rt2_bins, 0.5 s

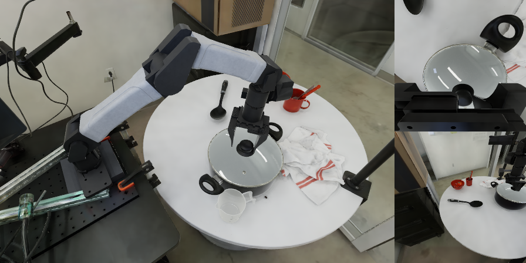R 424 -164 154, -8 0 -100, 64 -77 -6, 67. Camera 83 -450 697, 35 57 -74, 84 -54 -3

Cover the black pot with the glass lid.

0 112 132 174 128 128 128 1
